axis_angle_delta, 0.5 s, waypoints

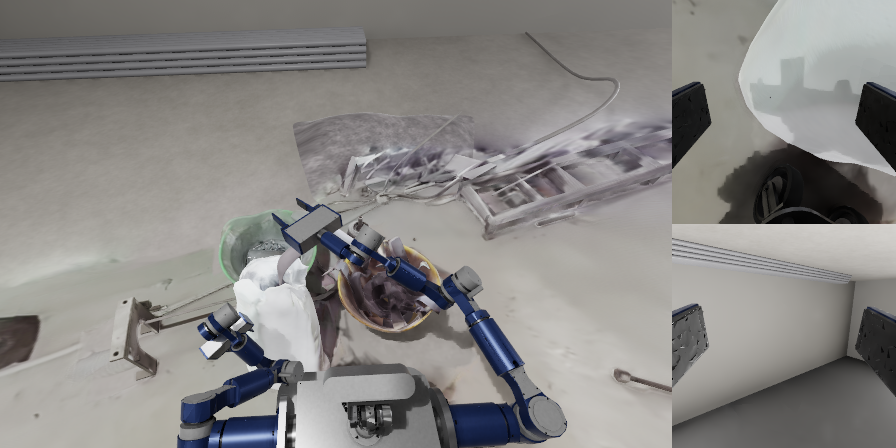R 576 184 804, 76 62 -18, -63 77 0, 86. L 327 393 412, 28 -1 -96, 63 -75 20, 86. Camera -89 51 1510, 65 -2 -76, -5 -100 -2

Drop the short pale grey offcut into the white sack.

right position: 0.9 -11.0 0.4; rotation: -0.02 -0.01 -1.00 7.3; gripper: 8.6
left position: 0.0 0.0 0.0
